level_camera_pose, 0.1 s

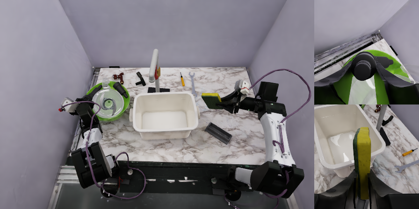R 265 674 431, -90 18 40, 38 -11 92, 13. L -431 783 518, -64 10 76, 59 -57 57, 36. Camera 974, -2 85 53, 100 3 0
R566669358410518540538489592013 L392696379436510576559443557036

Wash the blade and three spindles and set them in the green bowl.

R566668358410518540538489592000 L393698380437511577559443557000
